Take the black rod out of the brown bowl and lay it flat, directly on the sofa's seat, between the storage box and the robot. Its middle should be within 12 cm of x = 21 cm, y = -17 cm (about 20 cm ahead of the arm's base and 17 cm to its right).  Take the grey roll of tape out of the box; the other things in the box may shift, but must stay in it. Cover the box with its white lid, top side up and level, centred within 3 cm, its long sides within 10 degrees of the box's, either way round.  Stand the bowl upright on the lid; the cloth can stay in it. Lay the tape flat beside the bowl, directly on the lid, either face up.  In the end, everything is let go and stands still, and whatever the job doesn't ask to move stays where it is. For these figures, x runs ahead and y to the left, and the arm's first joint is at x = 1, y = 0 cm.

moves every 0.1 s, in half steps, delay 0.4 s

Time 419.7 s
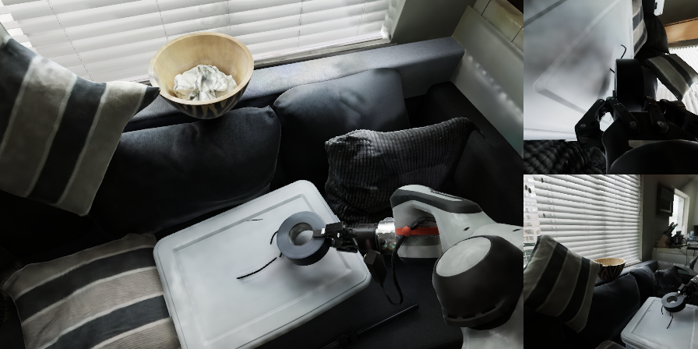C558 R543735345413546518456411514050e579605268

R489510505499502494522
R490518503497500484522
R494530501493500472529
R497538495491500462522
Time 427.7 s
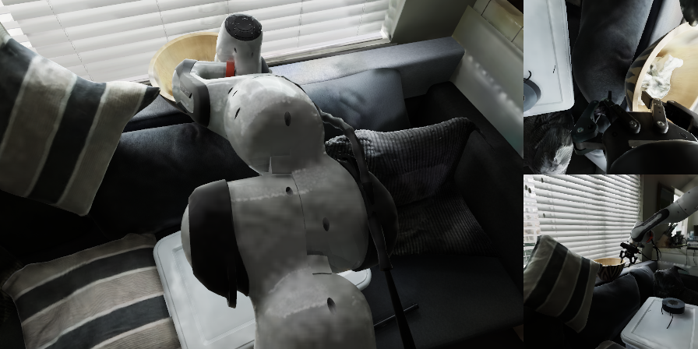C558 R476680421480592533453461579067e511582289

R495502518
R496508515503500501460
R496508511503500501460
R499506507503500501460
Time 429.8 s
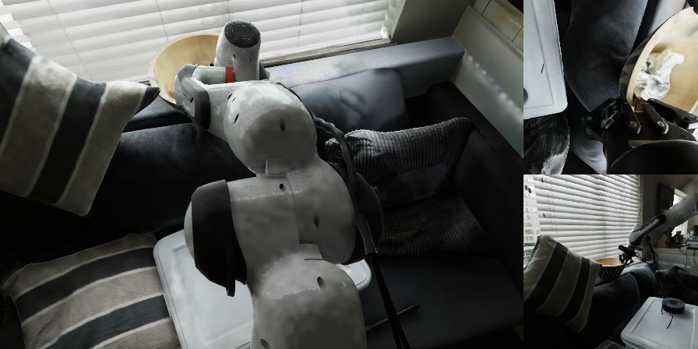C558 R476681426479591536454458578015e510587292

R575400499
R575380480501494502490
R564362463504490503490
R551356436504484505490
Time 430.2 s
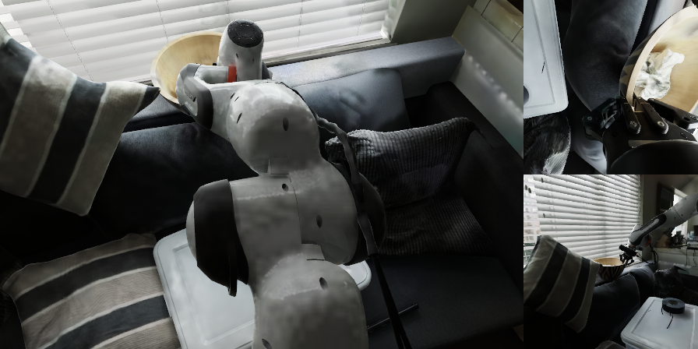C558 R480680426480591536454459579015e512586291

R539356410505480506490
R522374412505482506490
R513390421505484506490
R499414447505488506490
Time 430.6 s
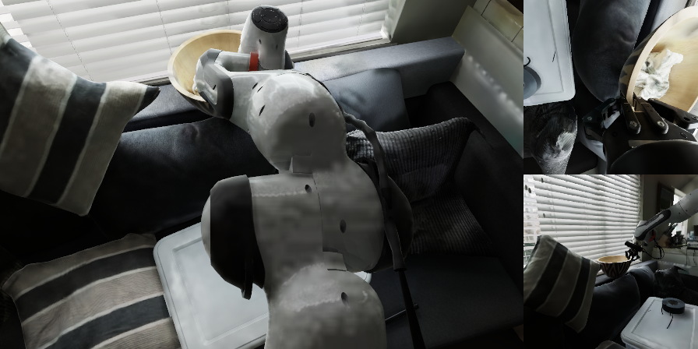C558 R494671423482592534452462579015e517579287

R488430470506492508490
R482442491506494508490
R481444502508496507490
R480442510508496507490
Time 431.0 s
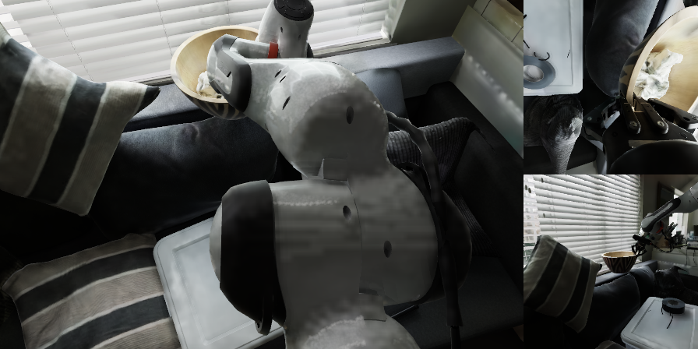C558 R499662413480593532448462577015e521569279

R482438513511496508490
R486442513510496506490
R492456511507498505490
R497478508
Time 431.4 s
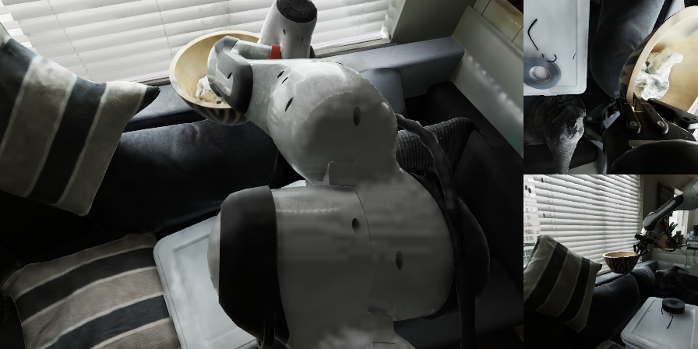C558 R499662409479593530447463576015e521566276

R500498504
R501512502
R501514502
R499512503
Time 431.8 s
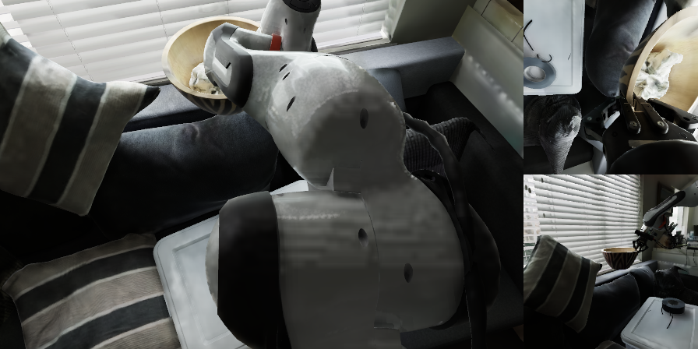C558 R497653410476591534447458574015e521564274

R500510504
R498506505
R498500505
R499496507
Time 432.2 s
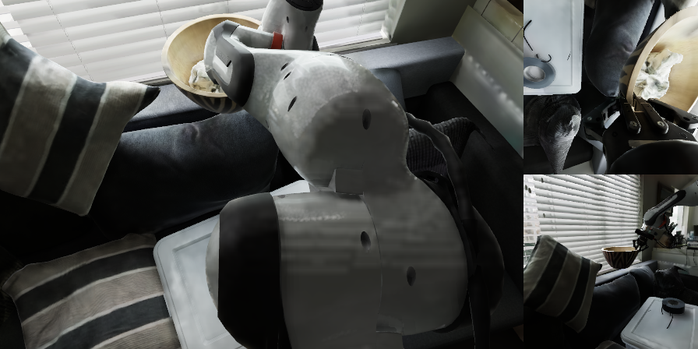C558 R497653410476591534447458574015e521564273

R499494507
R499494507
R498496505
hold
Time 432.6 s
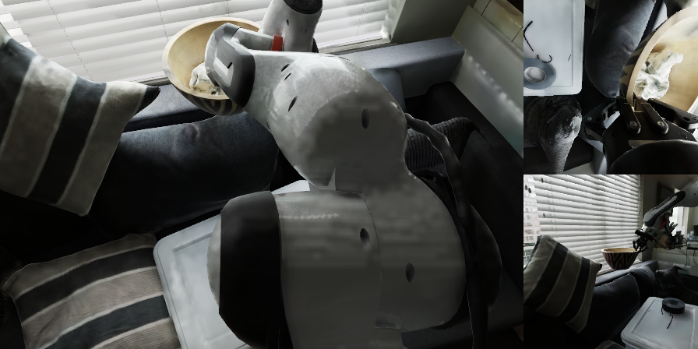C558 R497655409476591533447459574015e521564274

hold
hold
hold
hold
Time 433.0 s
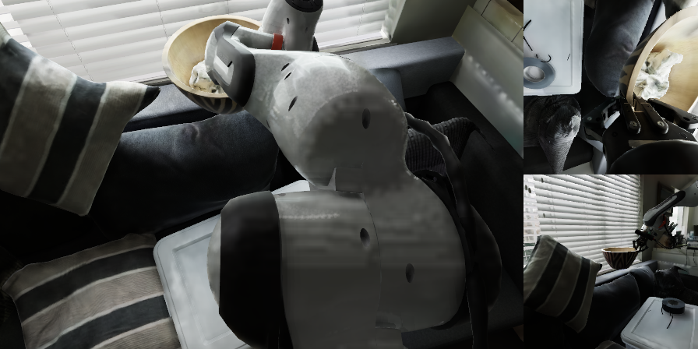C558 R497654410476591534447458574015e521564274

hold
hold
hold
R507504477499490498490
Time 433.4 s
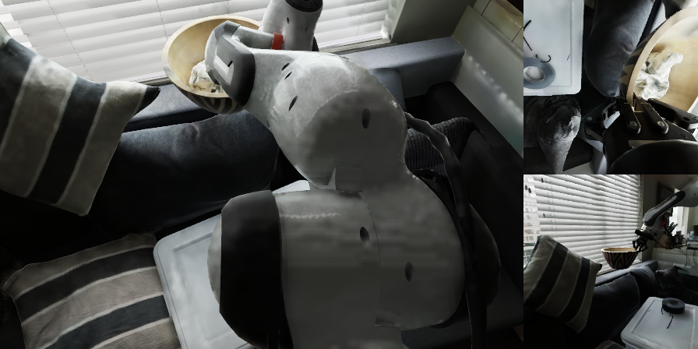C558 R497654410475591534447458574015e521565274

R513510454499480498490
R525520408500460500490
R536526367500446500490
R547530334497436499490
R551530314498432496490
R545536308498432496490
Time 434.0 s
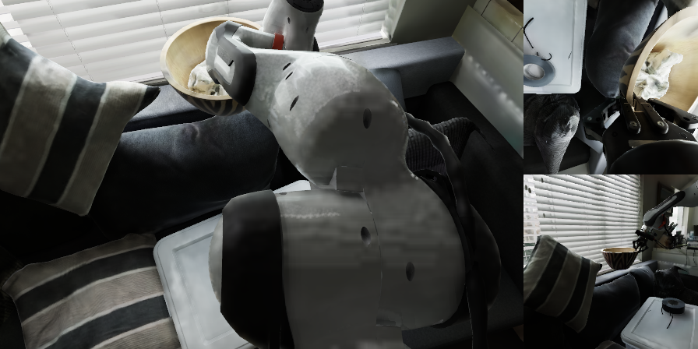C558 R497655408473591532441458569015e523564273

R537542309498434496490
R528558314496438497490
R523570316495442498490
R517584323493446499490
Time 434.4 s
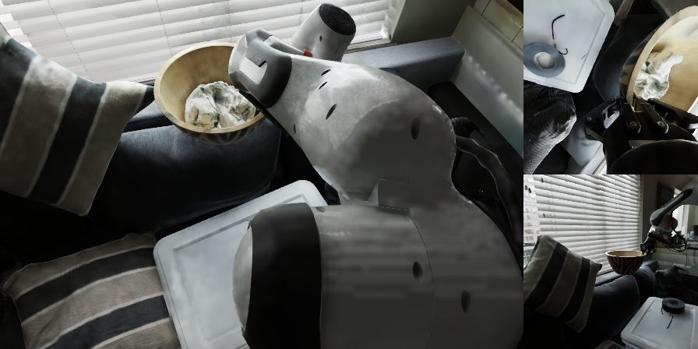C558 R504661390463590521421457545015e527559266

R515594327493448499490
R511602333490450498490
R508606336490452498490
R507610344490456498490
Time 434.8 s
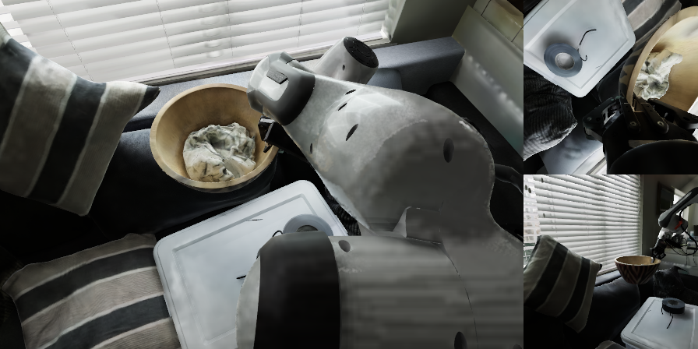C558 R508670369460591509411459518015e528555259

R509614352492458497490
R510618373492464497490
R510622391492470497490
R508622419492480497490
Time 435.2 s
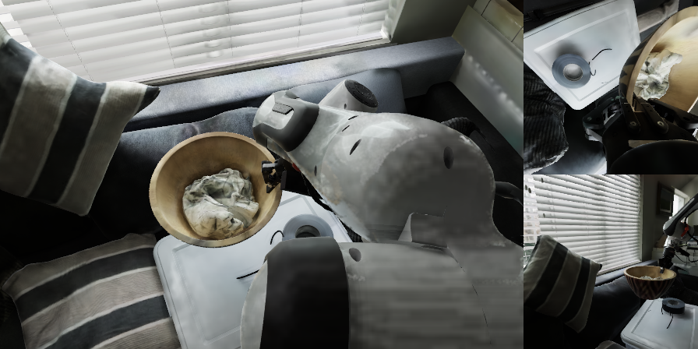C558 R509685351459591497409459496015e529555259

R506622439493488499490e524544559
R506612453491494500490e521548559
R505602460491496500490
R499582465491496500490
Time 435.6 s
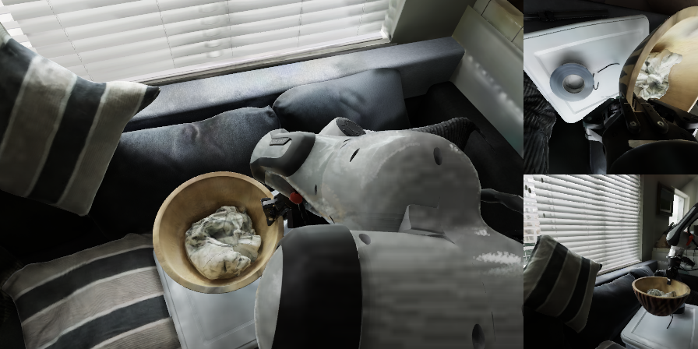C558 R510701339461592490410460482015e532558263

R497568470491496500490
R499554470491496500490
R500546467491494500490
R500532462493494499490
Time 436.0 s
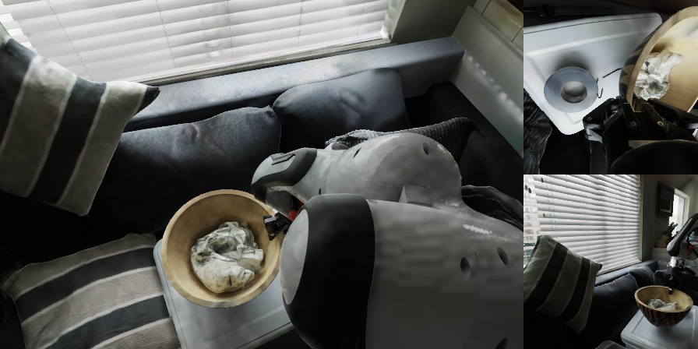C558 R511716338462592490410460481015e535564271

R501520460493494499490
R500512458490494498490
R499506456490494498490
R499504456490494498490
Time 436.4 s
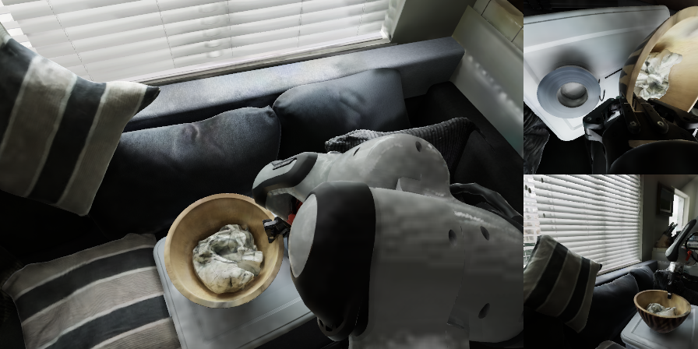C558 R511722339461592490410460481015e537569275

R498504454490494498490
R496504455490496498540
R498502459491496500540
R501500469495498498540
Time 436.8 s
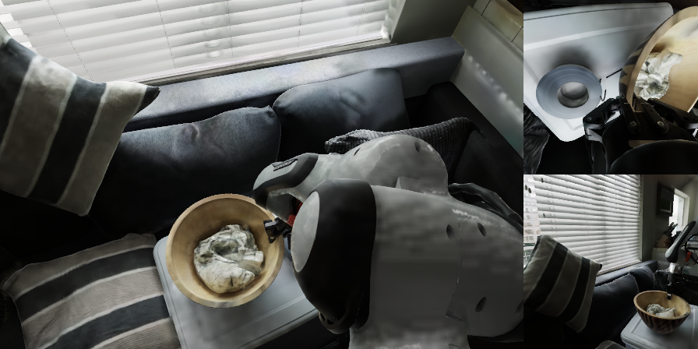C558 R511723339461592491410460481015e537570276

R507502481498500496534
R508504489500500496525
R507506497501502497517
R505506502501502497508
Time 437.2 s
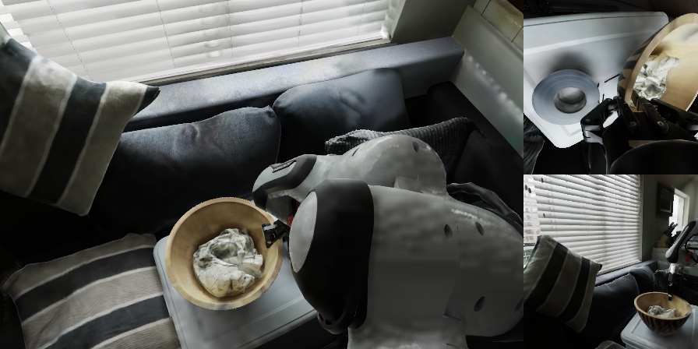C558 R510723335460591486411458480033e537570276

R503506505
R501506506
R499504507
R498504505
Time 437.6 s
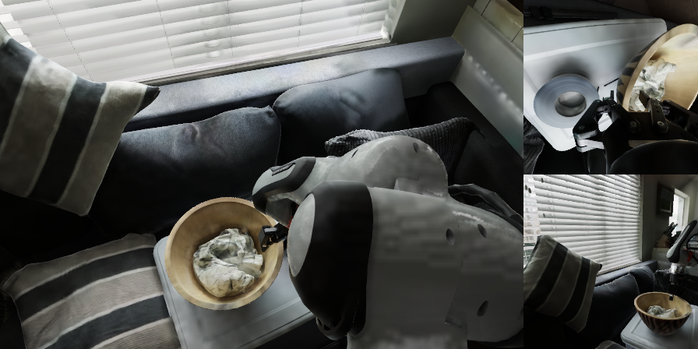C558 R511723333461591485411459480059e537569275

R499504503
R499504503
R500504500
R500504500
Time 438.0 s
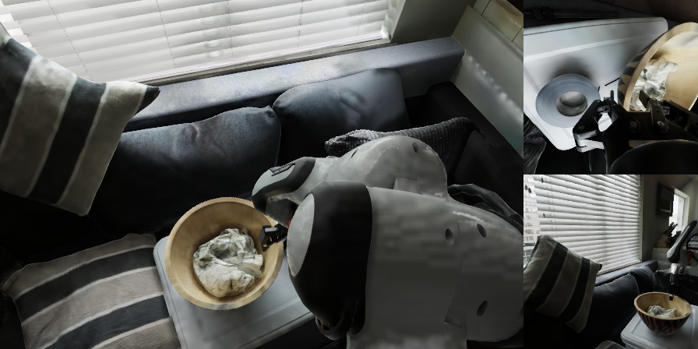C558 R511723334462591486411460480059e537569275

R500504500
R498504501
R498504501
hold
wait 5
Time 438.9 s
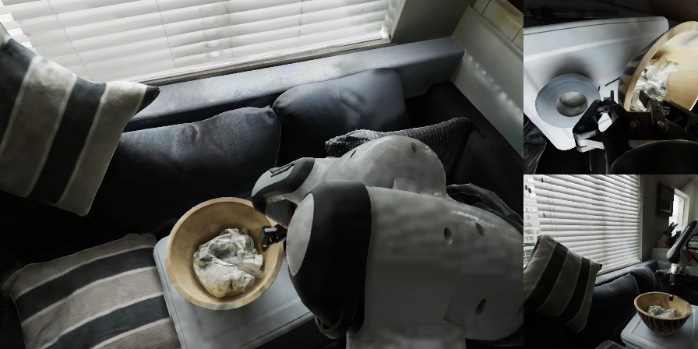C558 R511724333462591486410460480059e536569275

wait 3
R507482505
R513464509
R526430512
R538396510
R550360507498500501511
R557338504498500501511
R559324498498500501521
R556320496496500502512
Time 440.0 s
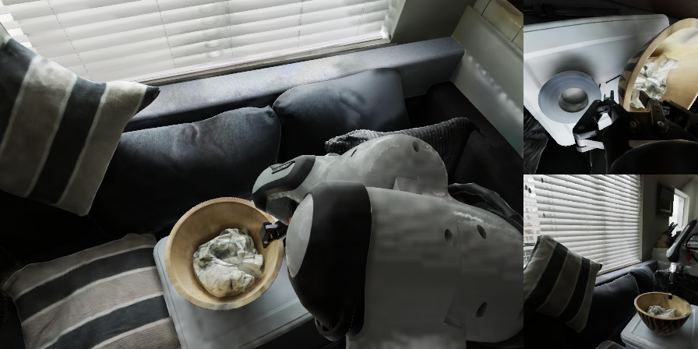C558 R512721336462592487410460480059e536567273

R545346492496500502517
R535372490496500502509
R521420488496500502506
R510456484
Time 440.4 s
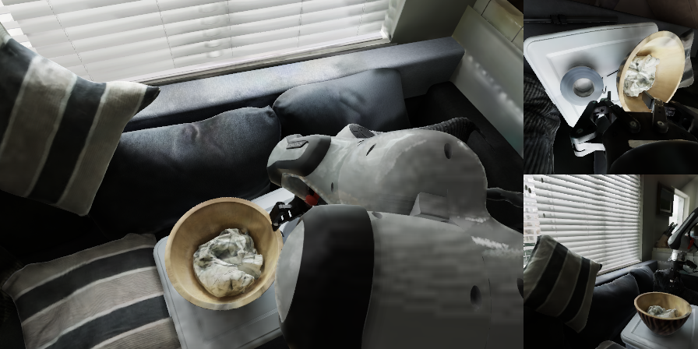C558 R521697340462592487410460480078e533558262

R504482485
R501492484
R502492486
R502492486
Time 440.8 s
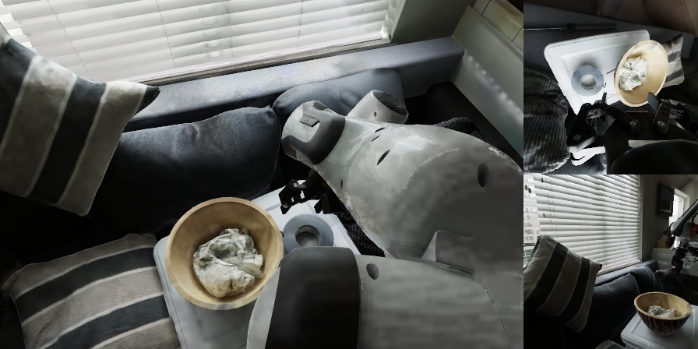C558 R525683341463592487410461479088e529552254

R503492488
R501492493
R501492497
R498492501
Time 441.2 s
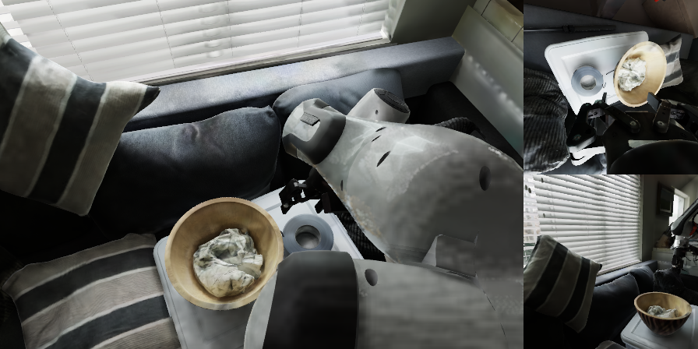C558 R525682340462592486411460479088e529552253

R496494502
R496498502
R496500502
R496502502
